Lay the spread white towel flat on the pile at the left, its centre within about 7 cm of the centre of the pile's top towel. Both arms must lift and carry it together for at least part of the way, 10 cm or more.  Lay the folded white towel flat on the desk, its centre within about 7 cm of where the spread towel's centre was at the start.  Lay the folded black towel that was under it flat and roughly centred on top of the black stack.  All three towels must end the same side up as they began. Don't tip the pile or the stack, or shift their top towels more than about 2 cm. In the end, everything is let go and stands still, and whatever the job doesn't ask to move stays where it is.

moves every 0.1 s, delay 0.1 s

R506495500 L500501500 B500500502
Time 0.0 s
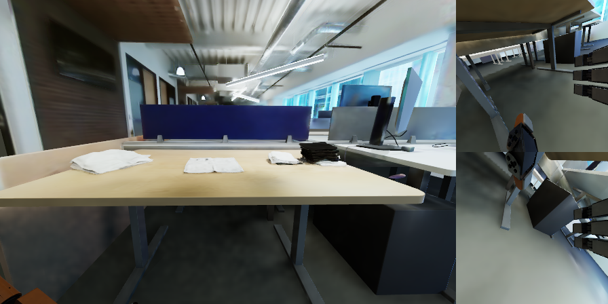C511 R608653320500564577413462531114e592648222 L391646347498533594594470513121e358632273 E500512

R500500500500500500500 B500500500
R500500500500500500500
R504498499
R503498499
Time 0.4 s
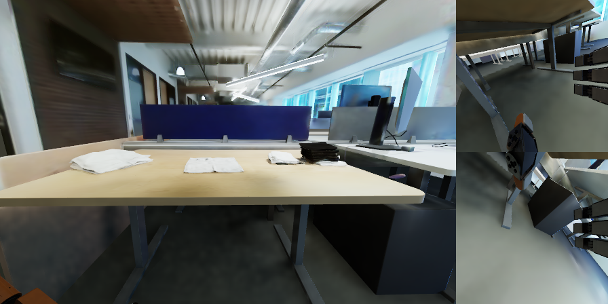C511 R608653320500564577413463531114e592648221 L391646347498533594594470513121e358632273 E500512

R501498500
R501498500
R503495499
R503494500
R507490500
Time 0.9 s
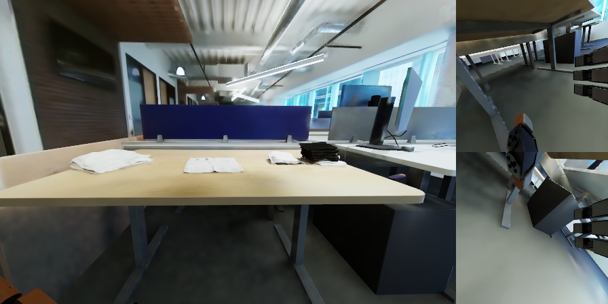C511 R609651320500564577412463531114e593648221 L391646347498533594594470513121e358632273 E500512

R511485500
R519479500
R526474500
R528474499
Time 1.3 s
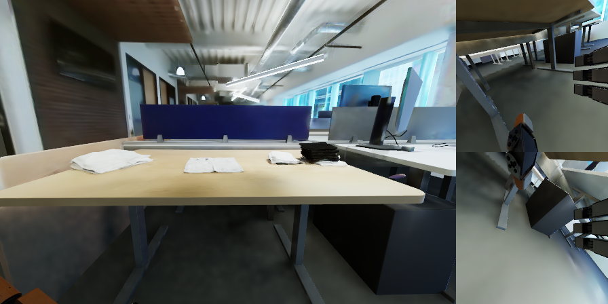C511 R616643319500564577412463531114e598647219 L391646347498533594594470513121e358632273 E500512

R528476499
R516486500
R504496500
hold
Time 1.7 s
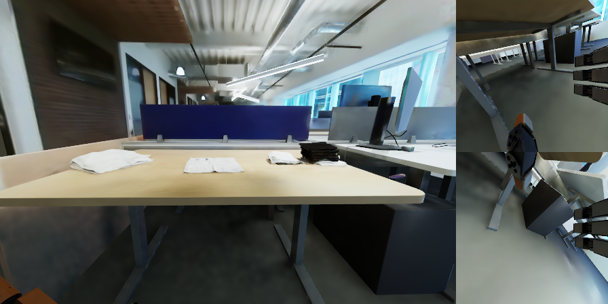C511 R624636319501564577412463531114e604646217 L391646347498533594594470513121e358632273 E500512

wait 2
R500493500e500494500 L500494500e500494500
R500486500e500487500 L500487500e500487500
R500482500e500482500 L500482500e500482500
R500482500e500482500 L500482500e500482500
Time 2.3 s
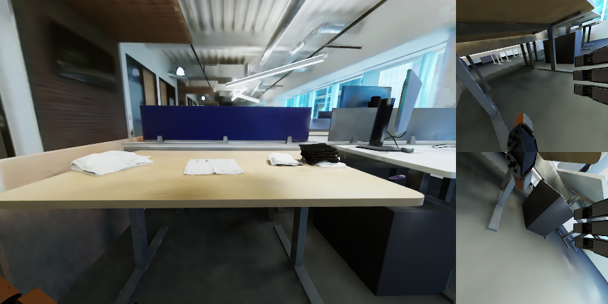C511 R624636319501564577412463531114e604647217 L391646347498534594594470513121e358632273 E500512

R500482500e500482500 L500482500e500482500
R500483500e500482500 L500482500e500482500
R500483500e500482500 L500482500e500482500
R500482500e500482500 L500483500e500482500
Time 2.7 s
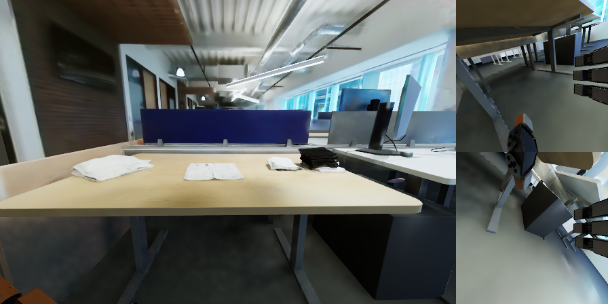C511 R624636319501564577412463531114e604647217 L391646347498534594594470513121e358632273 E500512

R500482500e500482500 L500483500e500483500
R500482500e500483500 L500482500e500483500
R500482500e500483500 L500482500e500482500
R500482500e500482500 L500482500e500482500
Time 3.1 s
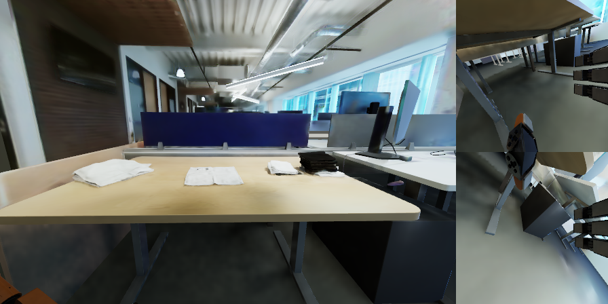C511 R624636319501564577412463531114e604647217 L391646347498533594594470513121e358632273 E500512

R500482500e500482500 L500482500e500482500
R500483500e500482500 L500482500e500482500
R500483500e500482500 L500483500e500482500
R500482500e500482500 L500482500e500482500
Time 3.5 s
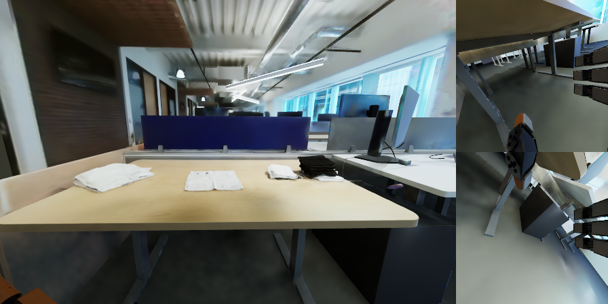C511 R624636319501564577412463531114e604647217 L391646347498533594594470513121e358632273 E500512

R500482500e500483500 L500482500e500482500
R500482500e500483500 L500482500e500483500
R500482500e500483500 L500483500e500483500
R500482500e500482500 L500483500e500482500
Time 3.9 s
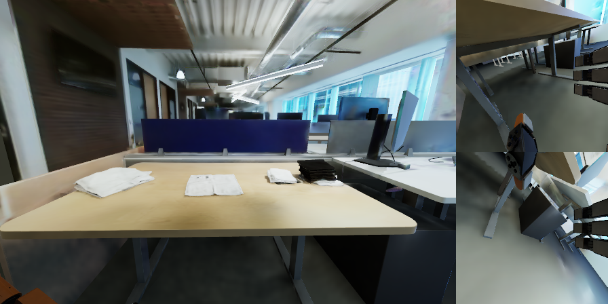C511 R624636319501564577412463531114e604647217 L391646347498533594594470513121e358632273 E500512

R500483500e500482500 L500482500e500482500
R500483500e500482500 L500482500e500482500
R500482500e500482500 L500482500e500482500
R500482500e500482500 L500482500e500482500
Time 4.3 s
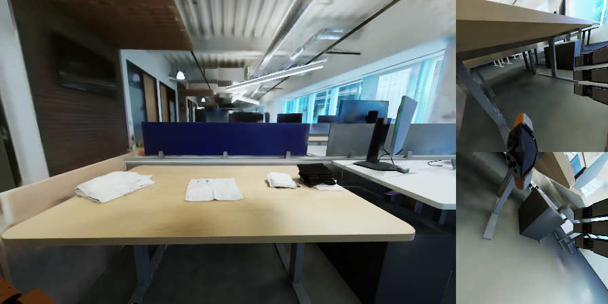C511 R624636319501564577412463531114e604647217 L391646347498533594594470513121e358632273 E500512

R500482500e500483500 L500482500e500482500
R500482500e500483499 L500483500e500483500
R500483500e500482500 L500483500e500482500
R500483500e500482500 L500482500e500482500
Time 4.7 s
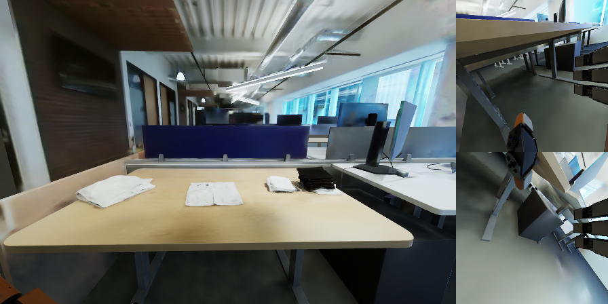C511 R624636319501564577412463531114e604647217 L391646347498533594594470513121e358632273 E500512

R500482500e500482500 L500482500e500482500
R501482500e500483500 L500483500e500482500
R500482500e500482499 L500482500e500482500
R500483500e500482500 L500482500e500482500
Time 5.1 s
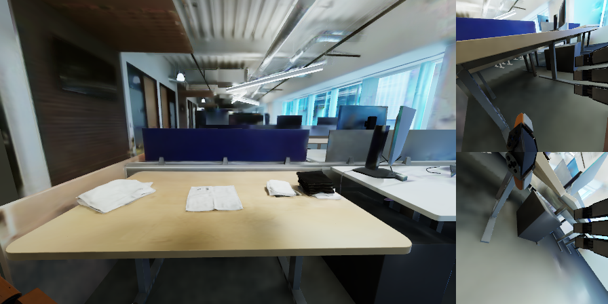C511 R624636319501564577412463531114e603647217 L391646347498533594594470513121e358632273 E500512

R500482500e501483500 L500482500e500482500
R500482500e500483500 L500482500e500483500
R500483500e500482500 L500483500e500482500
R500482500e500482500 L500483500e500482500
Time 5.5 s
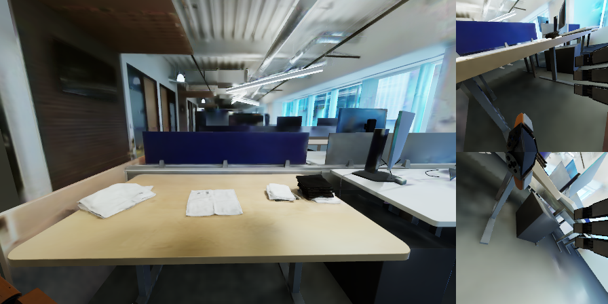C511 R624636319501564577412463531114e603647217 L391646347498533594594470513121e358632273 E500512

R500482500e500482500 L500482500e500482500
R500483500e500483500 L500482500e500482500
R500482500e500483499 L500482500e500482500
R500482500e500482500 L500482500e500482500
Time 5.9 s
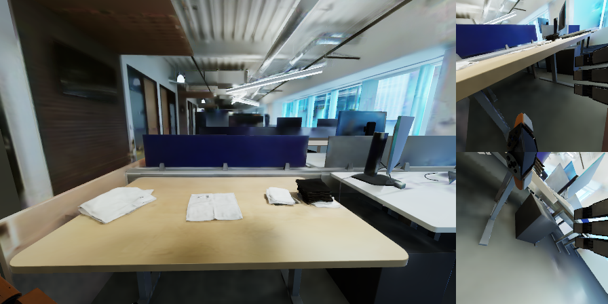C511 R624636319501564577412463531114e603647217 L391646347498533594594470513121e358632273 E500512

R501482500e501482500 L500482500e500482500
R500482500e500483500 L500483500e500482500
R500483500e500483500 L500483500e500483500
R500483500e500482500 L500482500e500482500
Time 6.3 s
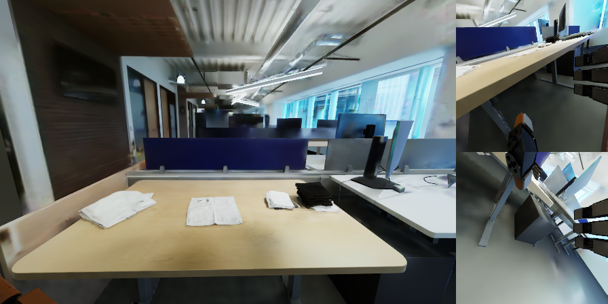C511 R624636319501564577412463531114e603647217 L391646347498533594594470513121e358632273 E500512

R500482500e500482500 L500482500e500482500
R500482500e500482500 L500482500e500482500
R500483500e500483500 L500482500e500482500
R500482500e500482500 L500482500e500482500
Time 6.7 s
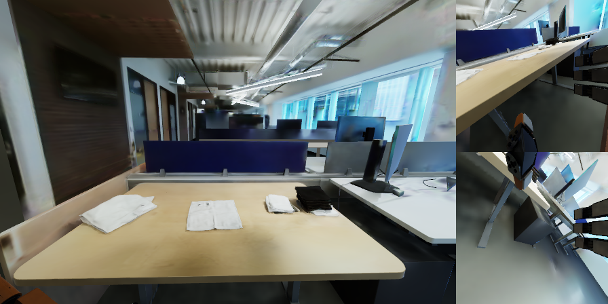C511 R624636319501564577412463531114e603647217 L391646347498533594594470513121e358632273 E500512

R500482500e500482500 L500483500e500482500
R500482500e500482500 L500483500e500482500
R500483500e500483500 L500482500e500482500
R500482500e500483499 L500482500e500482501
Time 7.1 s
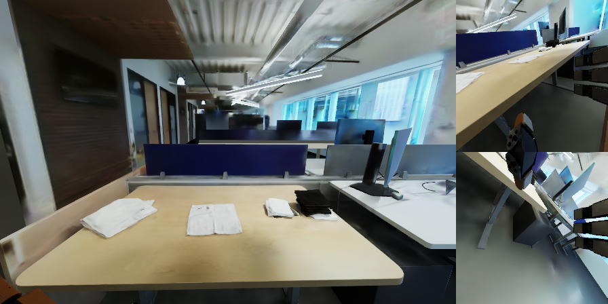C511 R624636319501564577412463531114e603647217 L391646347498533594594470513121e358632273 E500512

R500482500e500483499 L500482500e500482500
R500482500e500482500 L500482500e500482500
R500483500e501482500 L500482500e500482500
R500482500e500483500 L500482500e500482500
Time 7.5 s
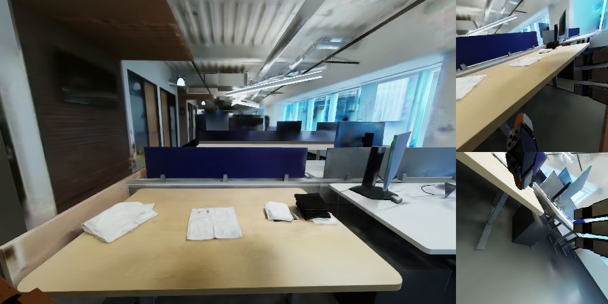C511 R624636319501564577412463531114e603647217 L391646347498533594594470513121e358633273 E500512

R500482500e500483499 L500483500e500483500
R500488500e500488499 L499489500e500488500
R500495500e501495500 L500495500e500495500
Re501498500 Le500498500
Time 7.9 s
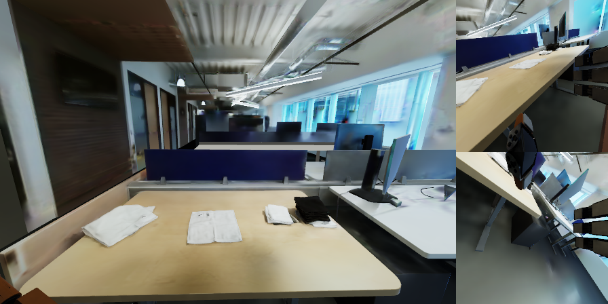C511 R624636319501564577412464531114e603647217 L392646347498533594594469513121e358632273 E500512

R500500500e500498500 Le500498500
Re500498499 Le500499500
Re500498500 Le501499500
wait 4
R500492500e500492500 L500493500e500492500
R500485500e500485500 L500486500e500485500
R500482500e500482500 L500482500e500482500
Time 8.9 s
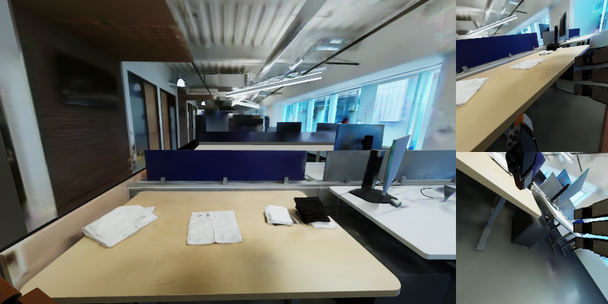C511 R624636319501564577412463531114e603647217 L391646347498534594594470513121e358633273 E500512

R500483500e500483500 L499482500e500482501
R500483500e500483500 L499482500e500482500
R500482500e500482500 L500482500e500482500
R500482500e500482500 L500483500e500482500
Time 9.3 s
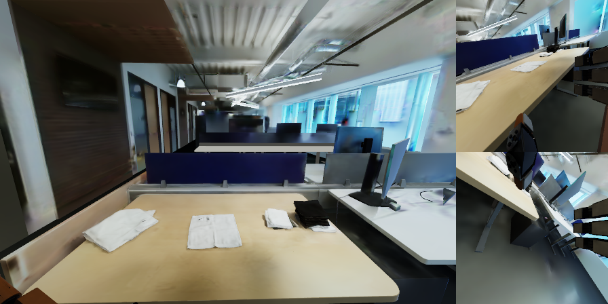C511 R624636319501564577412463531114e603647217 L391646347498534594594470513121e358633273 E500512

R500482500e500483500 L500483500e500482500
R500482500e500483500 L500482500e500482500
R500483500e500482500 L500482500e500482500
R500482500e500482500 L500482500e500482500
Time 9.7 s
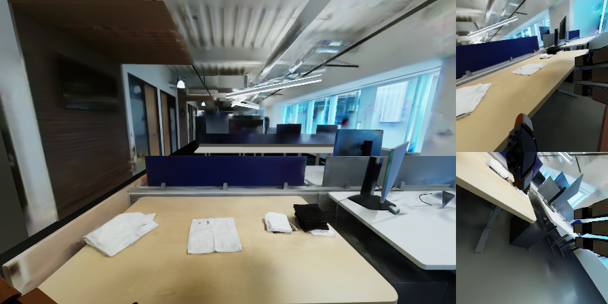C511 R624636319501564577412463531114e603647217 L391646347498533594594470513121e358633273 E500512

R500482500e500483500 L500482500e500482500
R500482500e500483500 L500483500e500483500
R500482500e500482499 L500483500e500483500
R500483500e500482500 L500482500e500482500
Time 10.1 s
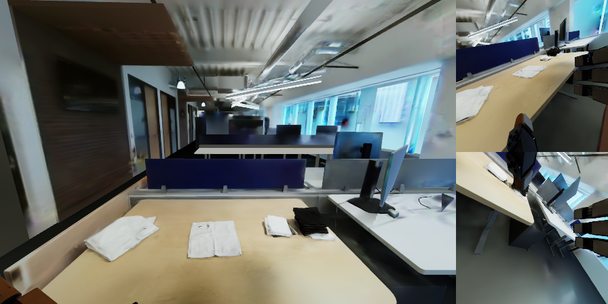C511 R624636319501564577412463531114e603647217 L391646347498533594594469513121e358633273 E500512

R500486500e501486500 L500485500e500485500
R500493500e500493500 L500493500e500493500
Re500496499 Le501497500
Re501496500 Le501497500
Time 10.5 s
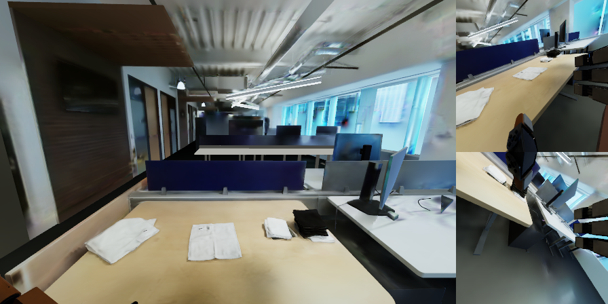C511 R624635319501564577412464531114e603647217 L392645347498533594594469513121e358632273 E500514

Re501496500 Le501497500
Re501496500 Le501497500
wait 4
E500686
E500686
E500639
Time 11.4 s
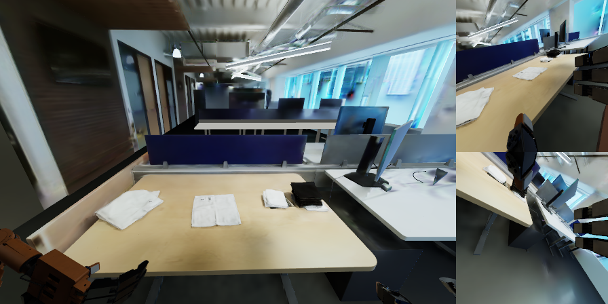C534 R624631314501564577412463531114e603642212 L392640343498533594594469513121e358628269 E500528

E500569
E500516
hold
hold
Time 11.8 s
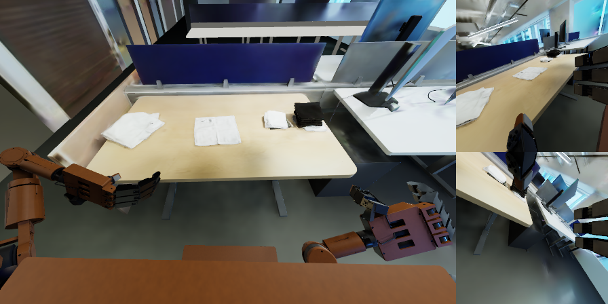C548 R624627312501564577412463531114e604638210 L392637341498533594594469513121e359624267 E500549

R491497507498495498500 L509496505498496497490
R482496515497490495500 L517492510495492494490
R471494524495484492490 L528487516493487490496e513507500
R463493531493480491490 L535485519491484488493e519510499
R460493533493479490496 L537483521491484487495
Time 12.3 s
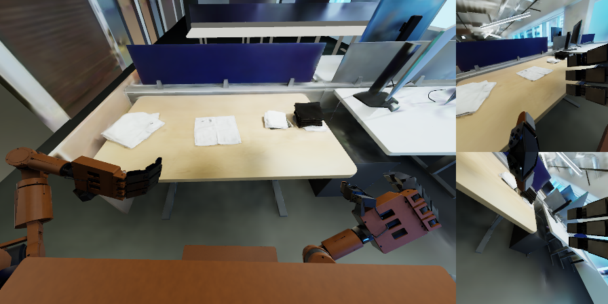C548 R612625322491570570404474514105e608638210 L402632348486545588585461534105e365627268 E500549

R461493532494479490494 L537483521490484487494
R461493532493479490496 L537483521490483487496
R461492533493479490494 L537484521491483487494
R460493533493478491496 L536486521491483488496
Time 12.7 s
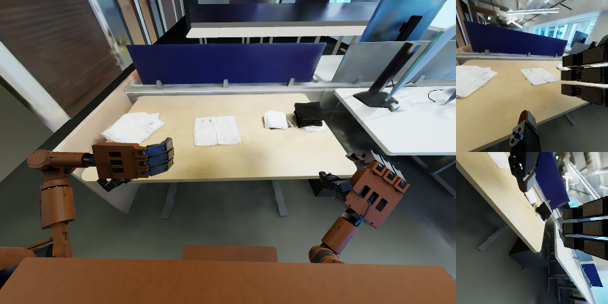C548 R595622337482579558402489485093e616638214 L419625356476562575565454560093e380632269 E500549

R461493532493478490494e513499513 L537487521490483488494
R461494532494479490495e509499515 L537488522490483487495
R461494532494479491494 L537489521491483487493
R460494533493479491500 L536490520490483488500
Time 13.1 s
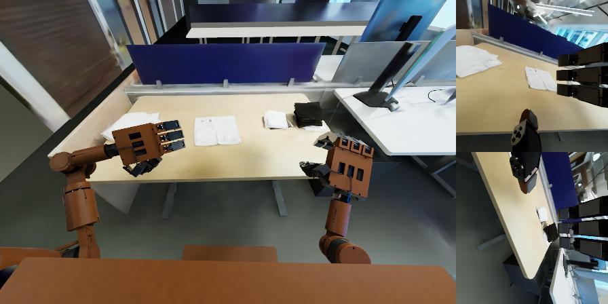C548 R578620351478588542411500454080e622638222 L434620365471577557538455581080e399635268 E500549

R460494533493479491500 L536491520490483488500
R460493532493478491493 L536493521490483488493
R460493532493478491493 L536494520490483487493
R459494532493478492500 L535495520490482487500
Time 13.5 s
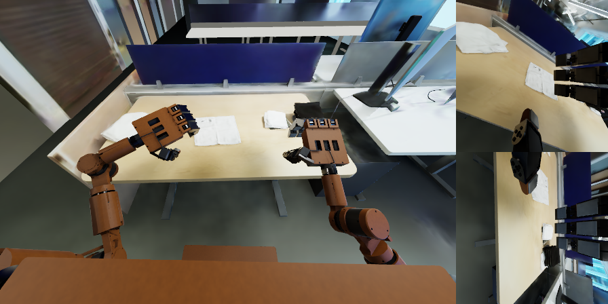C548 R562618365482595526430506428073e628634241 L450617373475590536508465593073e420633264 E500549

R459493532493478492500e532468576 L536496520489483488500e536490488
R460493532493479492493 L536496520489483488493e530489490
R460492533493479492493 L535495521491482488493
R461494533493479491500 L536496520490483488500
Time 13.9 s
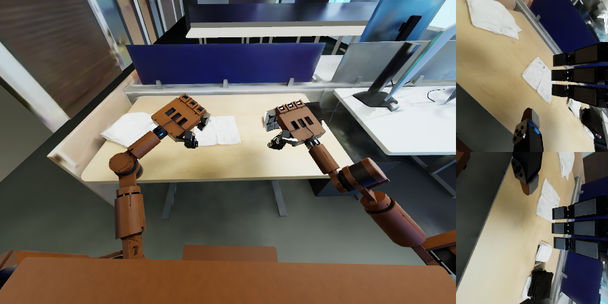C548 R544617379489599510458504409065e639618272 L466615382486598516477482596065e435629260 E500549

R461493533494479491500 L537496520489483487500e509492502
R469493525495483493496 L527497516493487491495e498498505
R479492519496488495495 L516498513496490496495
R483493509496493500500 L509499507497495498500
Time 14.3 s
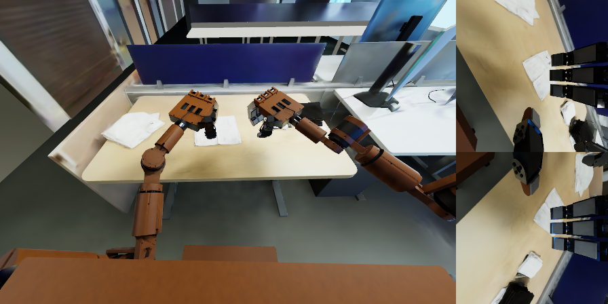C548 R535616390502600503478503402059e641599293 L479615388501600500457500590059e442625260 E500549

R489493507497496502500e489500507 L500500503
R494494503497497503500
R497497499498498502500
R498499498
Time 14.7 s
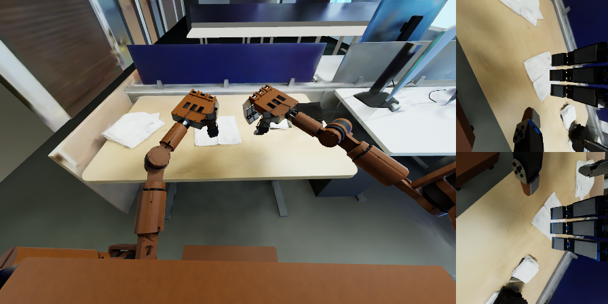C548 R532614392500600501483501402058e638599296 L479615388500600500456500590059e443624261 E500549

hold
hold
hold
B504503501
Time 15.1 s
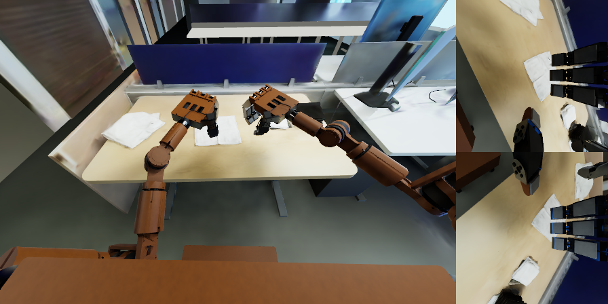C548 R532614392500600500483500401058e637599296 L479615388500600500456500590059e442624261 E500549

B508506501
B512508500
B515510500
B517511500
B517511500
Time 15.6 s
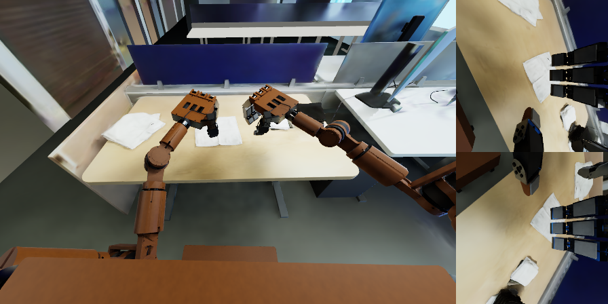C548 R532614392500600500483500401058e638599296 L479615388500600500457500590059e443624261 E500549

B517512500
B517512500
B517512500
B517512500
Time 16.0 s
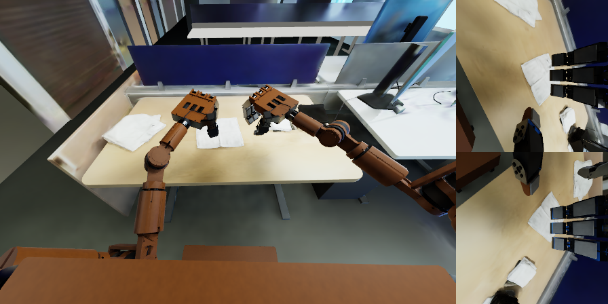C548 R532614392500600500483500401058e638599296 L479615388500600500457500590059e443624261 E500549

B517512500
B517511500
B516511500
B516511500
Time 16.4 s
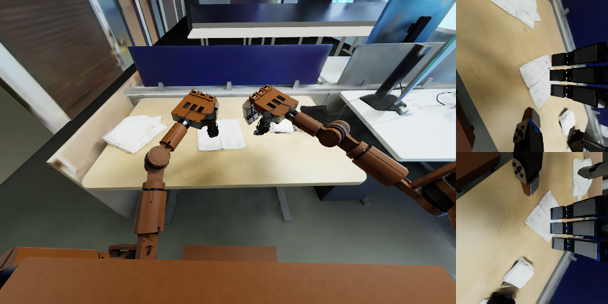C548 R532614392500600500483500401058e638599296 L479615388500600500457500590059e443624261 E500549

B516512500
B517512500
B517512500
B517512500
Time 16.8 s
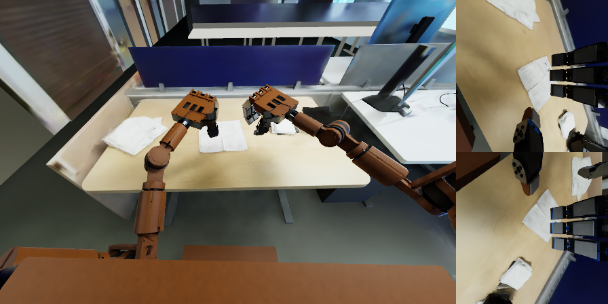C548 R532614392500600500483500401058e638599296 L479615388500600500457500590059e443624261 E500549

B517511500
B517511500
B517511500
B517512500
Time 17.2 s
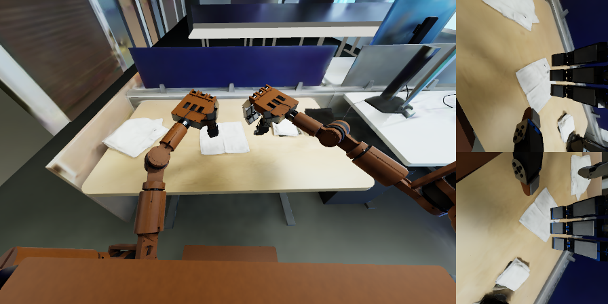C548 R532614392500600500483500401058e638599296 L479615388500600500457500590059e443624261 E500549

B517512500
B517512500
B517512500
B516511500
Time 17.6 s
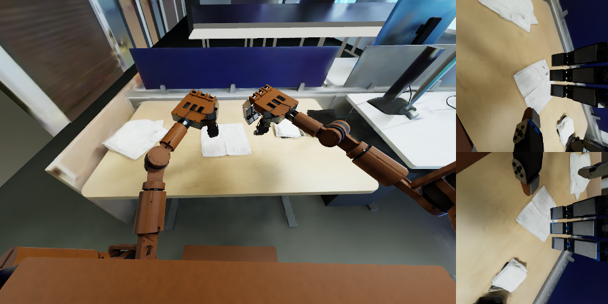C548 R532614392500600500483500401058e638599296 L479615388500600500457500590059e443624261 E500549

B516511500
B516511500
B513509500
B509506500
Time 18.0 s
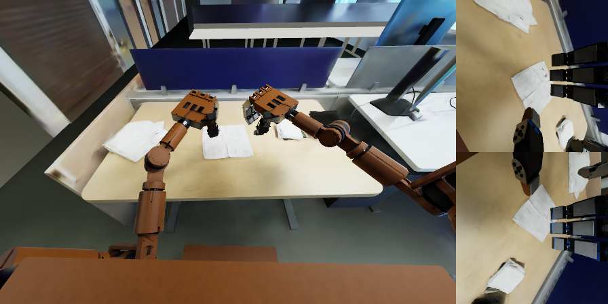C548 R532614392500600500483500401058e638599295 L479615388500600500457500590059e443624260 E500549

B505504500
hold
hold
hold
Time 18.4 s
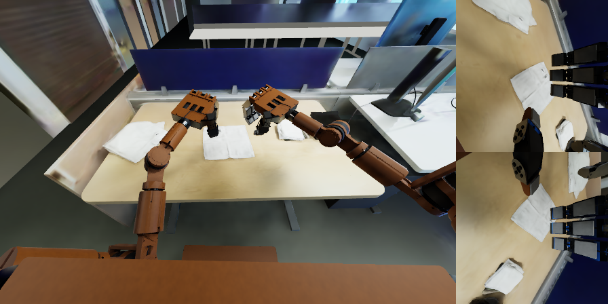C548 R532614392500600500483500401058e637599296 L479615388500600500457500590059e440625261 E500549

hold
R498513502 L498514502
R498527505 L496528505
R496544507500502500500 L494544508
R497530504500500500500e495530502 L495530506e484534508
R501509502501497499500e498537503 L497507502e510532510
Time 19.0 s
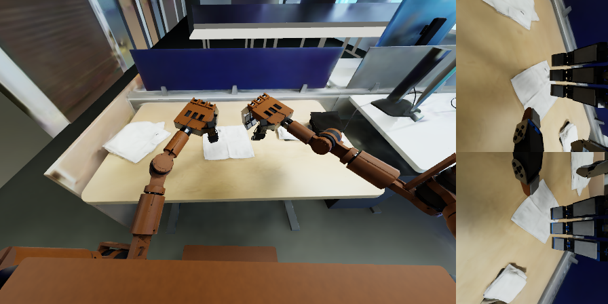C548 R530628393499600498481497402058e636600296 L477628391499600499457501590059e432630262 E500549

R502526508501501497500e494544504 L496526505e496542511
R500525507500500497500e491551504 L496526505e498547513
R501512503501497500500e488567498 L498511501e513545514
R496528503499495503500e450603475 L495528506501499501500e492543511
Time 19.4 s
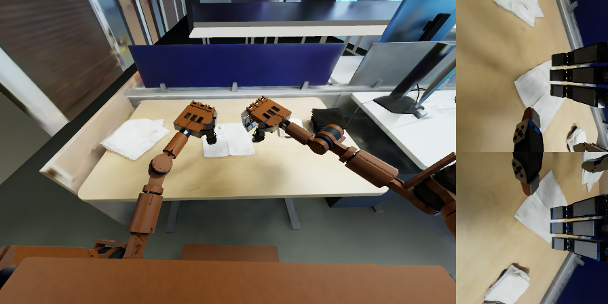C548 R529628394498600498482498402058e634600296 L476627392500600500456500590059e426631264 E500549

R500551513502496498500e421618463 L493551510e467546513
R500569514501497497500e399631453 L484561513501499504500e475544511
R500581515501497496500e383631448 L493565512499499496500e460540517
R501577511501498496500e380615446 L493558508e460528517
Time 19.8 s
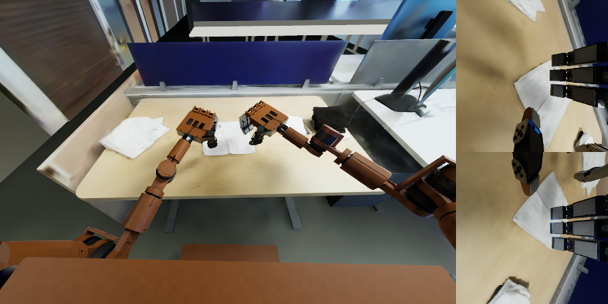C548 R528638398497600501485501401058e627606294 L477643395504600498457503590059e412632268 E500549

R503573506499499496500e382594448 L490553506501500504500e466517514
R508570500495500496500e398573455 L492536504502500504500e477513510
R513569494492502495500e420549465 L498517502e489509507
R513563489490502495500e446525476 L502511500
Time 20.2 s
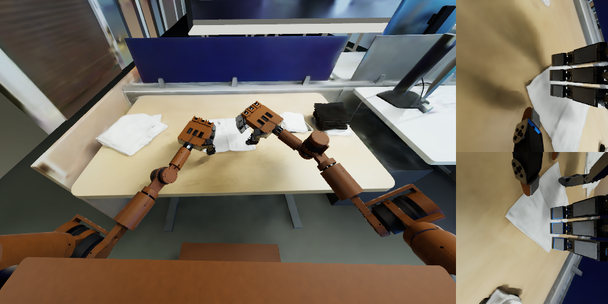C548 R527644402498600506487506401058e608620286 L473653397499600500456500590059e401631273 E500549

R507539492494501498500e474509490 L500509501
R500515497 L499508500
R499504500 L499506500
R499502500 L500503500
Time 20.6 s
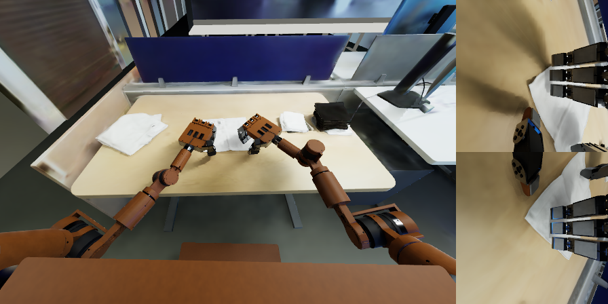C548 R529656400500600501486501401058e597625282 L474656397500600500456500590059e399631274 E500549

hold
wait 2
R500505500 L500505500
R501509500 L500509500
R500506500 L500506500
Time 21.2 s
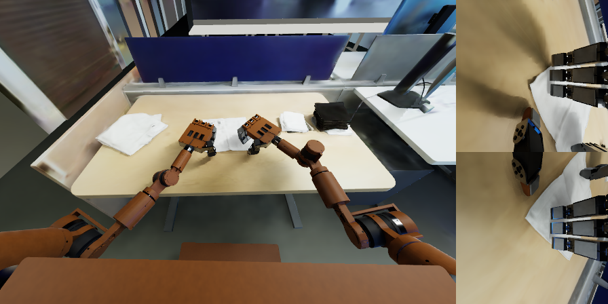C548 R529657400500600501486501401058e596625282 L474657398501600501456500590059e399630275 E500549

R499502500
hold
hold
hold
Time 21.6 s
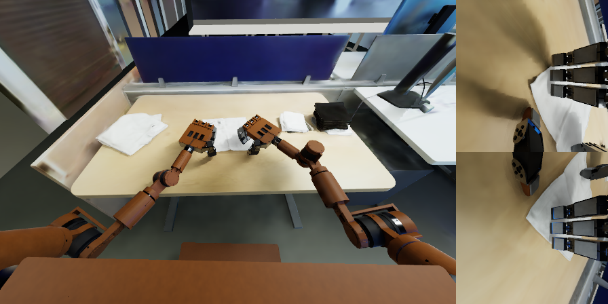C548 R529657401499600501486501401058e596624282 L474657398501600501456500590059e398630275 E500549

R500503500 L500505500
R500505500 L500509500
R500503500 L500506500
L499503500
L499503500
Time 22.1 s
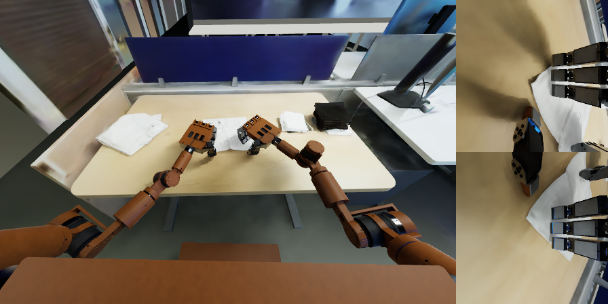C548 R529657401499600501486501401058e596624282 L475658398503600501456500590058e398629276 E500549

L499502500
L499502500
L499502500
L499502499
